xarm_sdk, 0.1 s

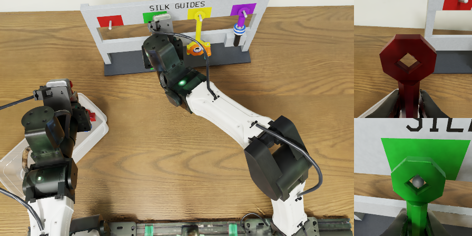R 511 81 209, 89 20 -42, 20 -98 -5, 14. L 325 286 244, 89 8 -45, 9 -100 -1, 14. Camera 43 39 904, 32 -1 -95, -2 -100 0
right.set_servo_cartesian([511.2, 81.1, 208.6, -173.5, -65.3, 5.7])
right.set_gripper_position(127)
left.set_servo_cartesian([324.5, 286.3, 244.3, -179.1, -63.3, 4.1])
left.set_gripper_position(123)

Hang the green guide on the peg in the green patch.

right.set_servo_cartesian([519.3, 81.0, 206.1, -175.0, -66.7, 6.7])
right.set_gripper_position(0)
left.set_servo_cartesian([324.4, 286.0, 244.3, -179.0, -63.3, 4.1])
left.set_gripper_position(0)
